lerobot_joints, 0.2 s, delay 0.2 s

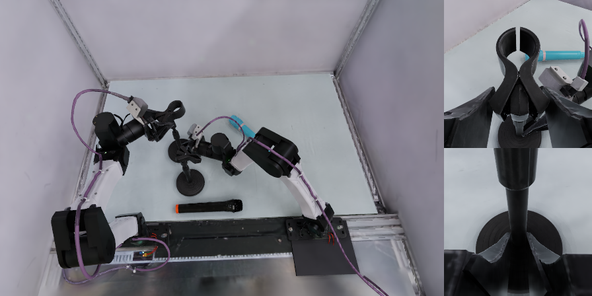R joints 50 135 64 65 -18 0, 336 166 44, 39 92 -9, 92 -39 -1, 17. L joints 4 65 37 22 55 5, 330 193 246, 63 -78 -5, -78 -63 1, 51. Camera -181 15 937, 49 -1 -87, -4 -100 -1
{"right_j1.pos": 49.8, "right_j2.pos": 134.7, "right_j3.pos": 64.3, "right_j4.pos": 65.2, "right_j5.pos": -17.6, "right_j6.pos": -0.4, "right_grip.pos": 19, "left_j1.pos": 4.3, "left_j2.pos": 65.5, "left_j3.pos": 36.6, "left_j4.pos": 21.7, "left_j5.pos": 54.5, "left_j6.pos": 5.2, "left_grip.pos": 60}

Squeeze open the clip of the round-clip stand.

{"right_j1.pos": 49.9, "right_j2.pos": 136.0, "right_j3.pos": 63.8, "right_j4.pos": 61.8, "right_j5.pos": -18.0, "right_j6.pos": -0.4, "right_grip.pos": 0, "left_j1.pos": 4.6, "left_j2.pos": 63.6, "left_j3.pos": 38.0, "left_j4.pos": 24.9, "left_j5.pos": 55.1, "left_j6.pos": 5.6, "left_grip.pos": 14}
